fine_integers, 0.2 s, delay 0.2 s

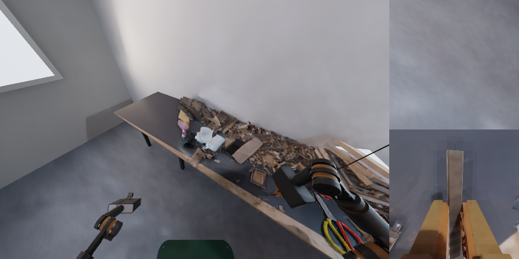R 400 -406 36, 0 1 -100, -100 -7 0, 5. L 444 419 -226, 53 1 -85, 2 -100 0, 72. Base. Camera 228 0 640, 73 0 -69, 0 -100 0
40011,-40596,3646,-22992,21340,81,504,44366,41934,-22581,-30204,-269,-8602,7200,0,0,0

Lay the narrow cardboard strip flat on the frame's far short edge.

44574,-40390,3403,-20544,23726,-5,156,44376,41920,-22583,-30205,-281,-8602,7200,-6,-3,-4
